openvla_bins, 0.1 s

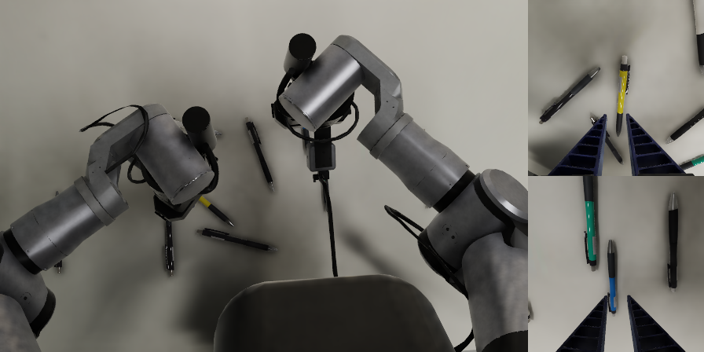R 67 -101 1135, -4 15 99, -99 12 -6, 27. L -115 35 1105, 0 21 98, 58 -80 17, 26. Camera 1138, 0 -21 -98

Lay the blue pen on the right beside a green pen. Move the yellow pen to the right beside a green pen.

129 127 129 129 129 127 70 130 128 128 128 128 132 68
